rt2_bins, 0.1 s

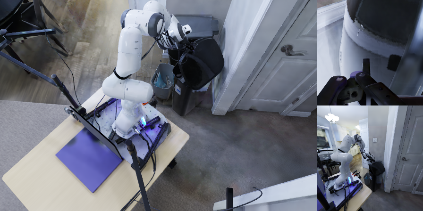R 640 35 42, 28 -42 -87, -14 87 -47, 63. Camera -347 -490 1360, 34 28 -90, 64 -77 0

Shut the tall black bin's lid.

0 129 135 118 121 128 132 24
